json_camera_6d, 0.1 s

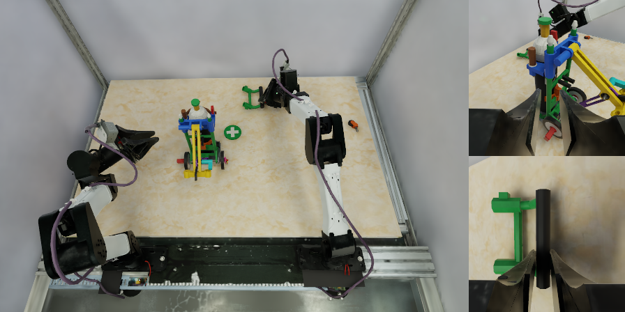R 119 -236 1186, -39 -32 86, 84 26 47, 16. L -244 -60 848, 80 -58 13, 57 70 -43, 23. Camera 946, -4 -49 -87
{"right": {"position": [0.119, -0.236, 1.186], "rotation": [0.375, -0.911, -0.169, 0.841, 0.258, 0.475], "gripper": 0.016}, "left": {"position": [-0.244, -0.060, 0.848], "rotation": [-0.152, -0.419, -0.895, 0.575, 0.699, -0.425], "gripper": 0.023}}

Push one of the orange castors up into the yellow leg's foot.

{"right": {"position": [0.118, -0.244, 1.170], "rotation": [0.374, -0.913, -0.163, 0.842, 0.261, 0.472], "gripper": 0.001}, "left": {"position": [-0.244, -0.060, 0.848], "rotation": [-0.152, -0.418, -0.896, 0.574, 0.700, -0.424], "gripper": 0.022}}
